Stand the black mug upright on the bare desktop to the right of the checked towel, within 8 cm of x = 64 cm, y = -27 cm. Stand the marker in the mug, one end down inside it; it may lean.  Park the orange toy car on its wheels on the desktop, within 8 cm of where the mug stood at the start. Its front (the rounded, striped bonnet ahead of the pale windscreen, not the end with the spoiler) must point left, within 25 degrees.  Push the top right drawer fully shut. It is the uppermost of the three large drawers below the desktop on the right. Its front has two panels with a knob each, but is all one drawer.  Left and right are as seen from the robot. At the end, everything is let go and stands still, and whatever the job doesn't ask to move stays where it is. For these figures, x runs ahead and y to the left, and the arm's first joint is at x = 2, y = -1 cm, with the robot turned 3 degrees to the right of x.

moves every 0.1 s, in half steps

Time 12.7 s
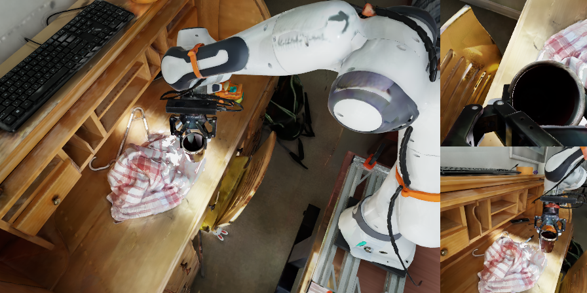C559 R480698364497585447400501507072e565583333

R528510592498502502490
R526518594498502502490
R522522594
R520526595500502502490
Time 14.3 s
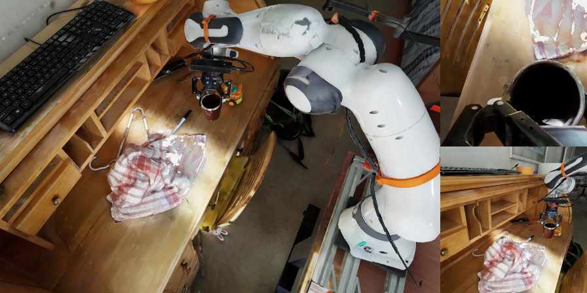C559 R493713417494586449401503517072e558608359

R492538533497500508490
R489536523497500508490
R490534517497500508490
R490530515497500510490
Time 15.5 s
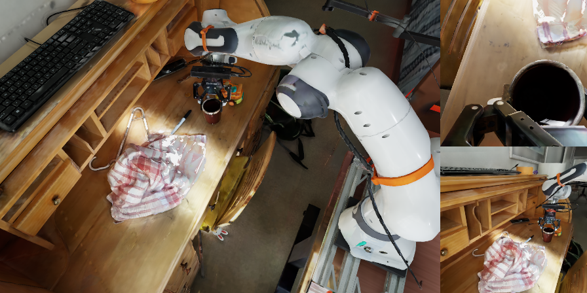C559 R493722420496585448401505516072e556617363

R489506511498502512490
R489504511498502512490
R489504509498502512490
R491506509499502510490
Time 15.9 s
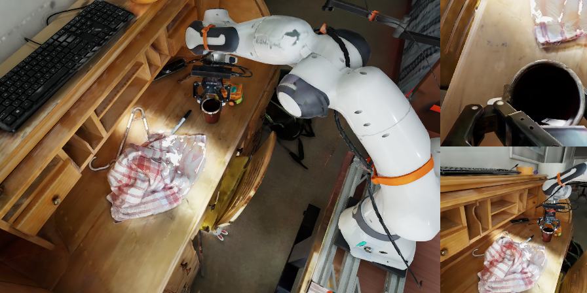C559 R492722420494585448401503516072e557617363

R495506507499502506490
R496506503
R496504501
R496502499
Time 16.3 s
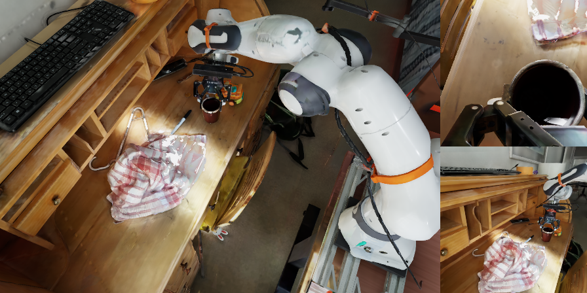C559 R492723421491584447401500517072e558617365

R496502497
hold
hold
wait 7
R502502500500500498517
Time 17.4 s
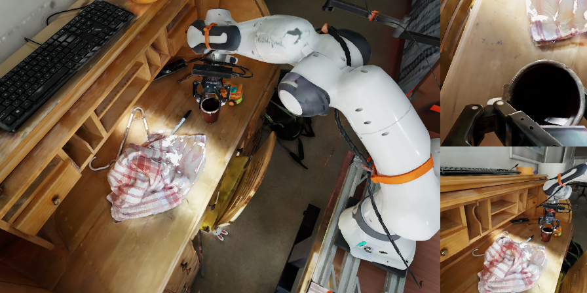C559 R491723421491584447401499516072e558617365

R502502500500500498517
R504502501500500498517
R504502501500500498509
R504480503
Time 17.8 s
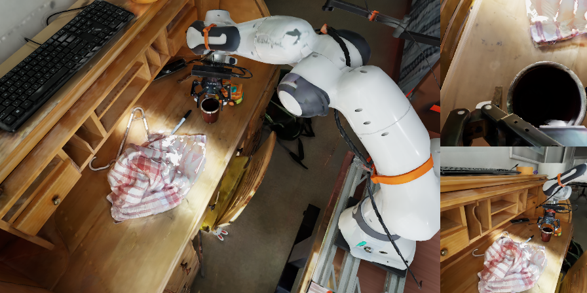C559 R491723421491584447401500516089e558617364

R503460504
R502438502502502498500
R501422496502502498500
R489418489510508497491
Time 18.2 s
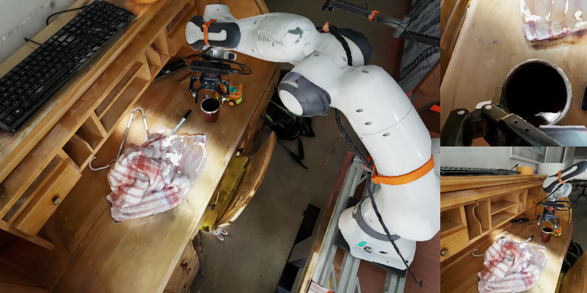C559 R489718423490586450402499518087e558615363

R480422481519514496491
R471438476529520496485
R466450469535526495491
R466466465537528495483
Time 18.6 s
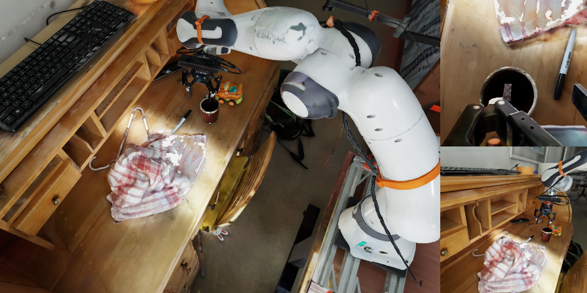C559 R481710423486592464404497528068e556607356

R470476464539528495490
R474492464535526495487
R476506467533524494494
R476524469529522496491
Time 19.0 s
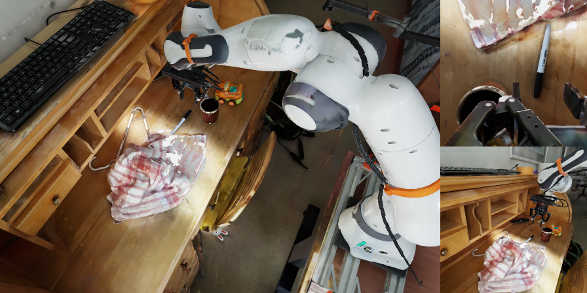C559 R471709420485598484408492539054e553601345

R475538475529522496500
R479548479525518495492
R484550484521514497500
R489548490517512496500
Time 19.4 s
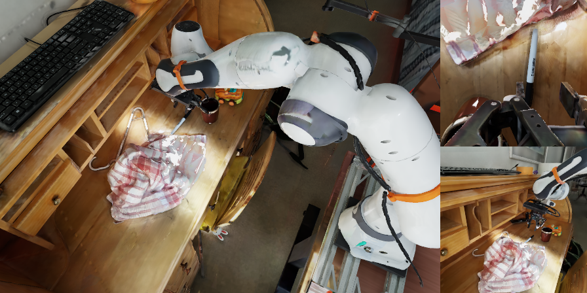C559 R464715417484599498412487546045e549602338

R500536498511508495500
R504528501508506497500
R504522503508504497500
R502520502508504497500
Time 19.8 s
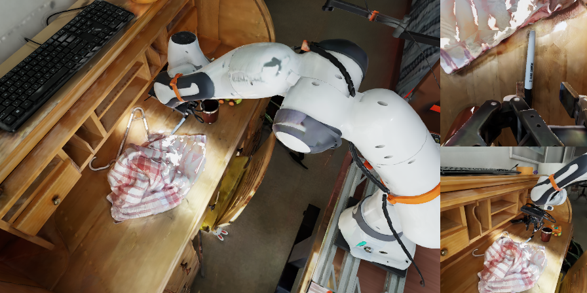C559 R462720416485599503414486549045e547604337

R500520500506504497500
R500520498506504497500
R498518500506502497500
R498518502506502497500
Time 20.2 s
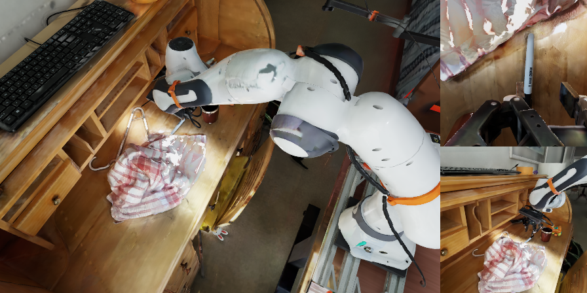C559 R461722416485599505415485550045e545606336

R500516502506502497500
R501512504
R505508505
R507504505
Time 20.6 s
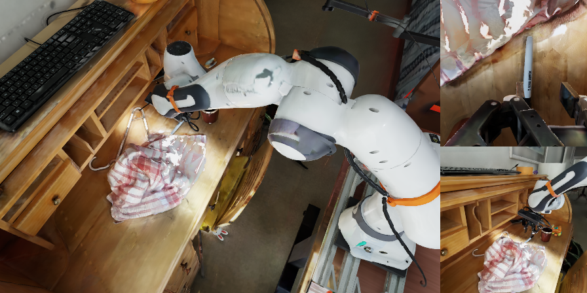C559 R460724415486599507415484551045e544607335

R507502505
R507502505
R508502503
R506502501
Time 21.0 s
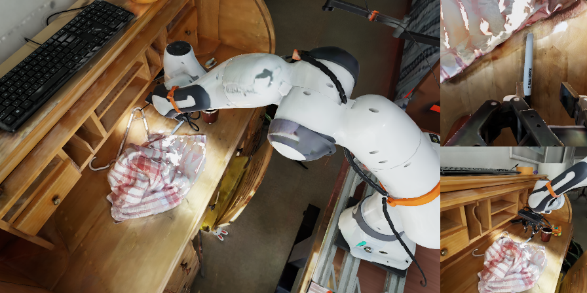C559 R461724416487599508415484551045e544607335

R504502501
hold
hold
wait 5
R501518496500500500487
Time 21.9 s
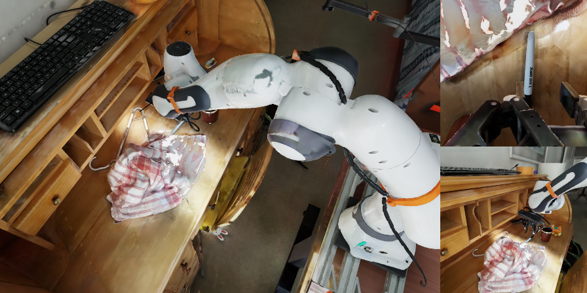C559 R461724416487599508415485551044e544607335

R499534494500502500487
R499536494500502502491
R495542493
R491540493
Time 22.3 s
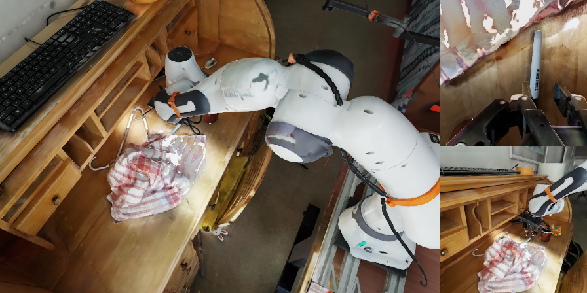C559 R462729416488599509415485551033e543609335

R489534492
R489530492
R487522494496502503500
R486520496495502505500
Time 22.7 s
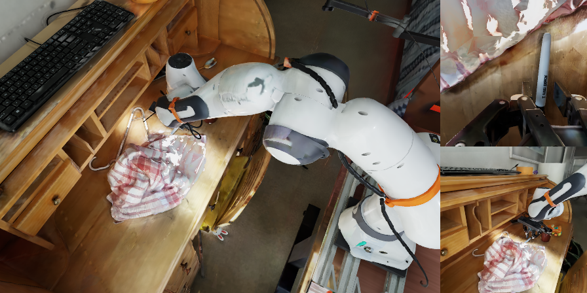C559 R463733416489599510415485551033e542611335

R484520496495502505500
R482520498495500505500
R482520498495500505500
R482514500495500505500
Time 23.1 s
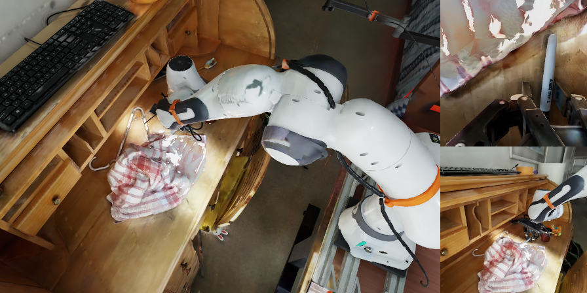C559 R463736415489599510415486551033e542612335

R480510499495500505500
R480504499495500505500
R480502499495500505500
R480504499495500505500
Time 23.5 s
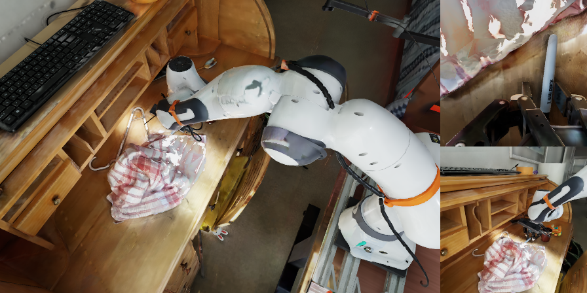C559 R463736415489599510415486551033e541613336

R482504500495500505500
R486504500495500505500
R490504501
R496504499
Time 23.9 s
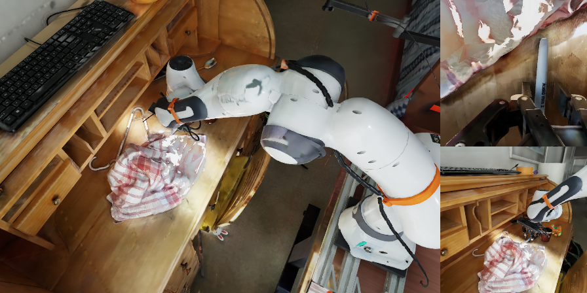C559 R461736416486599508416484552033e541614337

R498504498
R501504496
R503504494
R503504494
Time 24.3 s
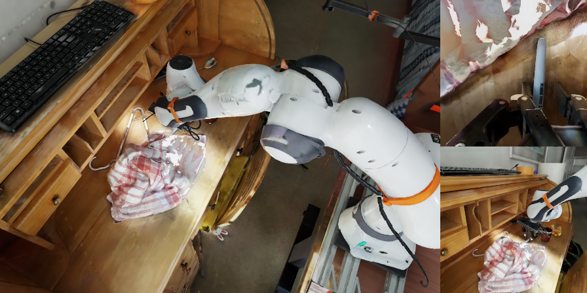C559 R460736416486599508416484552033e541614337

R503504494
R503504494
R503504494
R503504494
R503504494
R503504494500500498467
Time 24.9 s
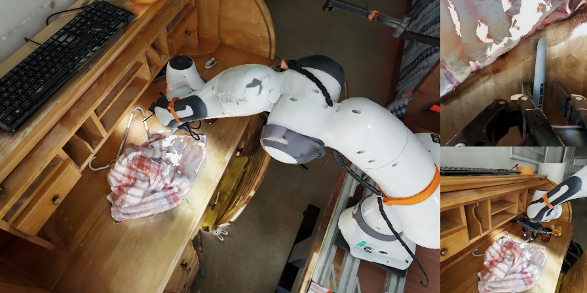C559 R460736416486599508416484551031e541614337

R503502494500500498467
R504500497500500498471
R506494497500500498482
R506494499502500500489
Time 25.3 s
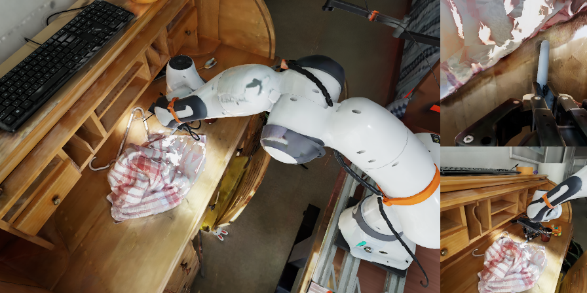C559 R460736415486599507416485551011e541614337

R506494499502500500489
R506494499502500500489
R506494499
R506494499
R506494499
R506494499
R506494499
R506492499
R506492499
R504492501
R507472509
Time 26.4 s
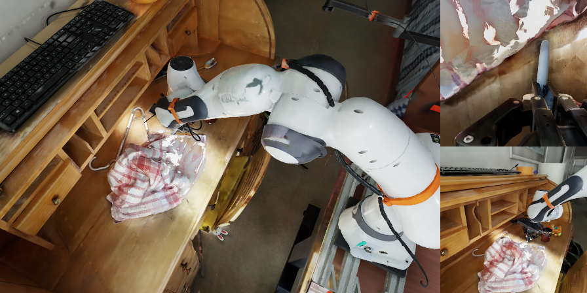C559 R461736415486599507416485551011e542612337

R508450517500500500490
R513416522489502509490
R519388521476502515490
R523380509461504521490
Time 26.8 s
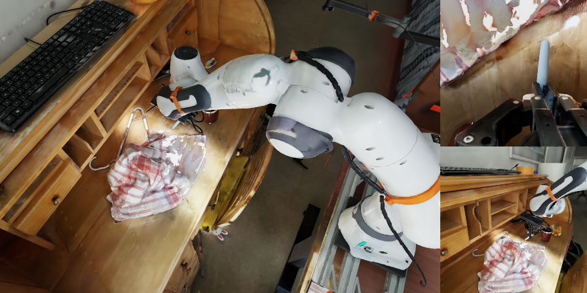C559 R463727417483598504417484553011e545608338

R526380503452504528490
R521388495449504532490
R517394490449504532490
R516402486449504532490
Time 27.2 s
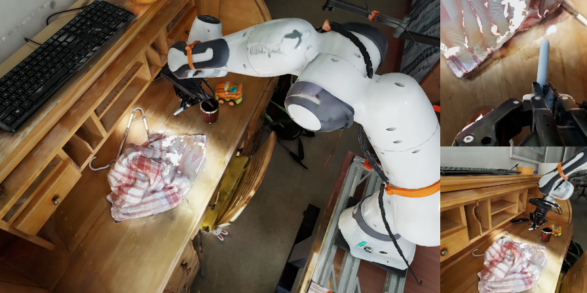C559 R468712418469593482421485559011e555599345

R514408486449502532490
R517416490449502532490
R521424497451504532490
R524432503451504532490
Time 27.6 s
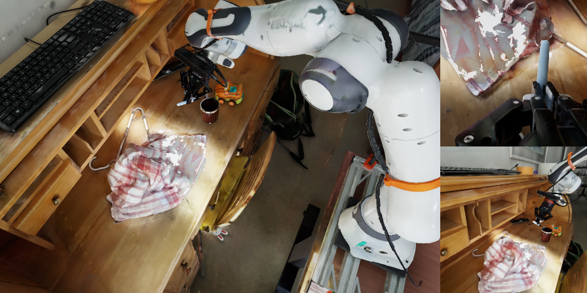C559 R472701415455581462424488564011e563595352

R527438508451504532490
R531446510451504532490
R534452515451504532490
R534464519454504530490
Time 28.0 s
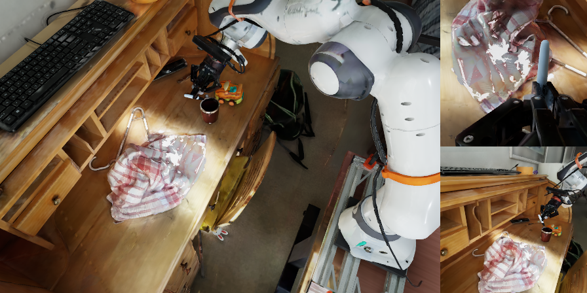C559 R478694415442562446428492569011e569596358

R532478520458504527490
R525486522465502524490
R517490520469500518490
R511492522476500515490
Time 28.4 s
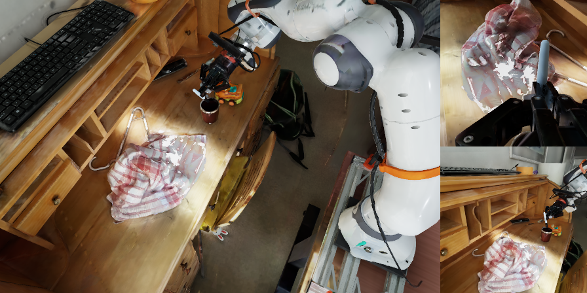C559 R484692415435545439430496571010e573599364

R509492523478500513490
R509492523480500513490
R513492524480498512490
R513492524480498512490
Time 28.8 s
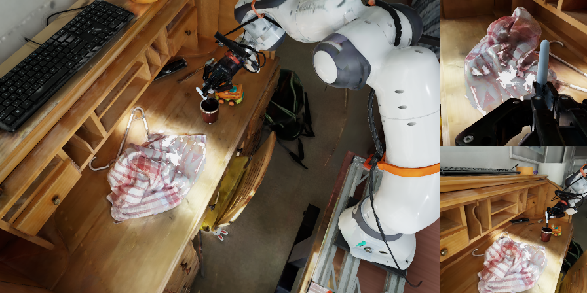C559 R486692415432536436431498572010e575601368

R509494525487498508490
R503494525491498507490
R499494522494498503490
R497492520494498501490
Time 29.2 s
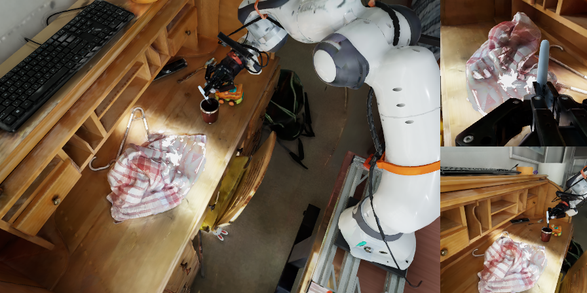C559 R487692416431533435431499572010e575603369

R497494520
R499494520
R499496520
R497494520
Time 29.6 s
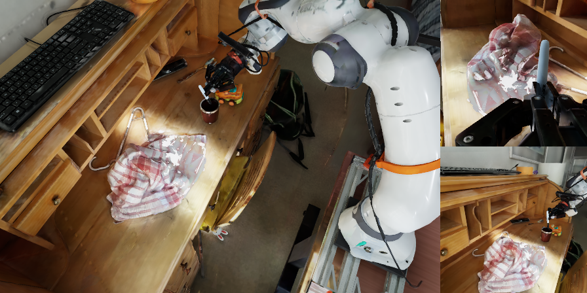C559 R487692417431531434431500572010e576605371

R496494514
R495492507
R496494501
R498496498
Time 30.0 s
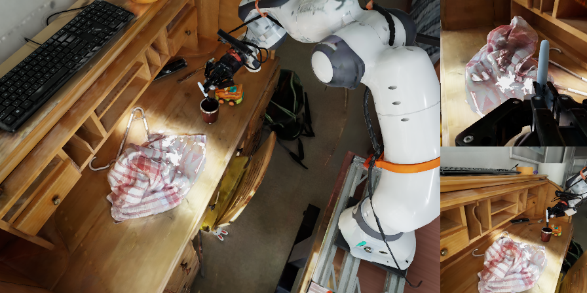C559 R486691418431530434431500572010e576606372

hold
R503504496
R505504495
R505504495
R504504497
R503502496
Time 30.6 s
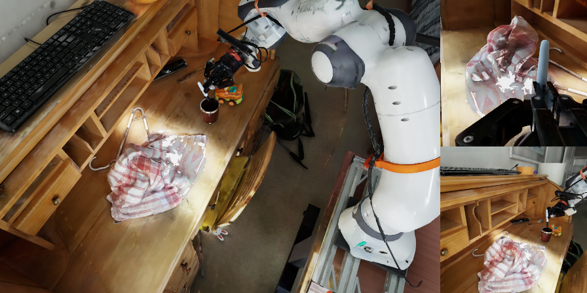C559 R486691418432530434431500572010e576606372

R503502496
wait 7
R504518503
R505538505
R509562509
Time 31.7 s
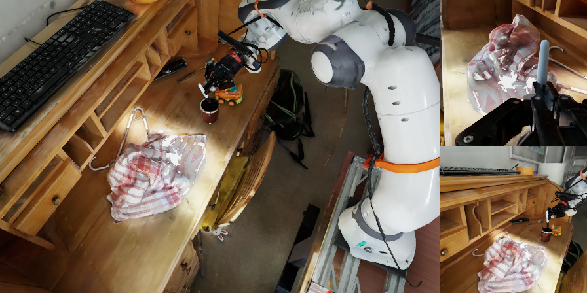C559 R487692418432530433430501572010e576607372

R508576513
R506576517
R504568519
R501556522
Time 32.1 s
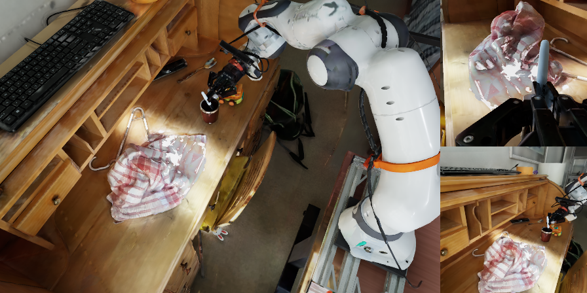C559 R489702417432530433430502572010e575610374

R499546526
R496540528
R496534528
R497532526
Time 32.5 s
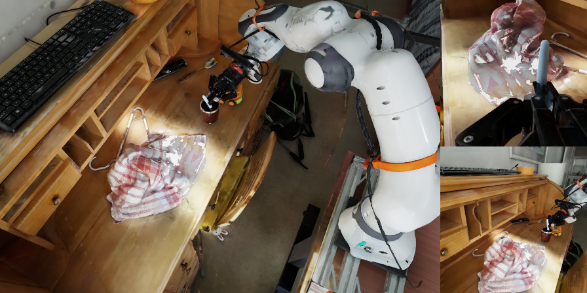C559 R489706417432531433430502572010e574613375

R497530526
R497530526
R497532526
R497526524
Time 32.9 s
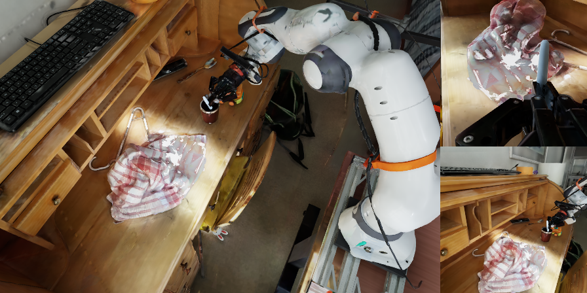C559 R490708418432531433430502571010e574615376

R495522522
R495516522
R495512522
R495512522
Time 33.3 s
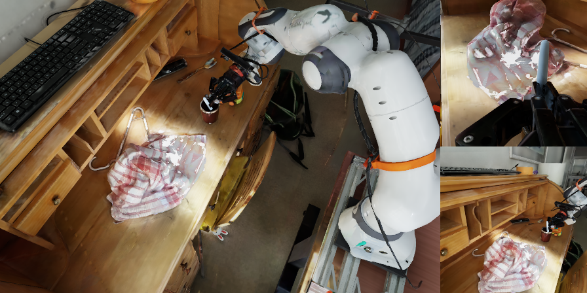C559 R490709418433531433430502571010e574616376

R495512522
R496512518
R494510511
R495504505
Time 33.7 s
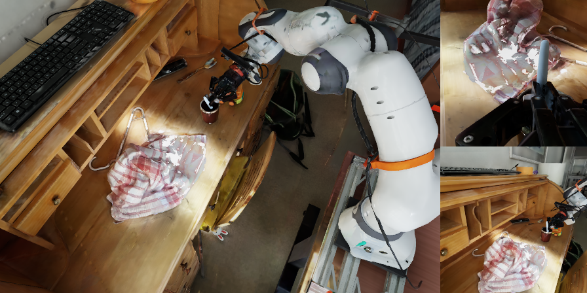C559 R490711420432531434430501572010e574618377

R494500501
R494494499
R496494499
R498494500
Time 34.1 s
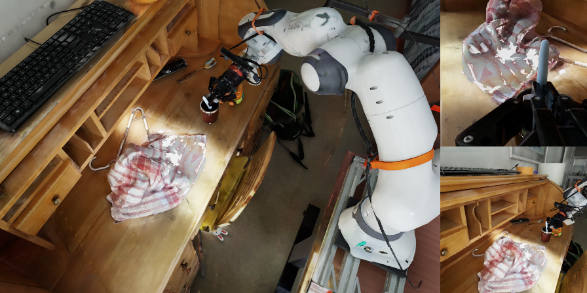C559 R489711421432531434430500572010e574619378

hold
hold
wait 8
R500498498500500500522
R500498498500500500522
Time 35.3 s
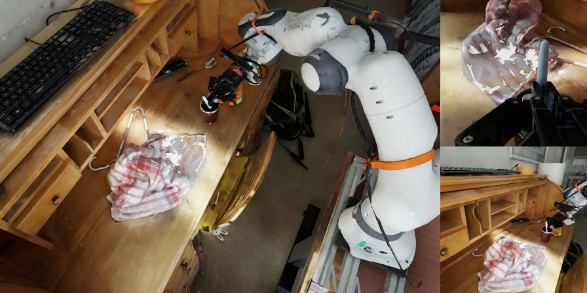C559 R489711421432531434430500572016e574619378

R500498498500500500521
R502498498500500500511
hold
hold
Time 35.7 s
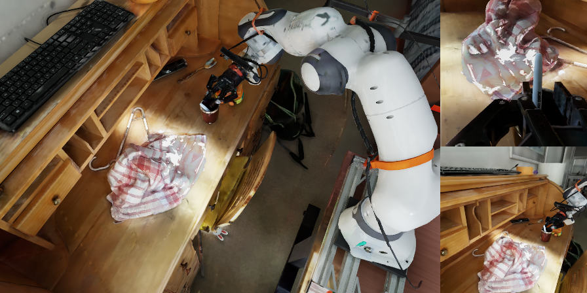C559 R489711421432531434430500572032e574619378

hold
hold
hold
hold
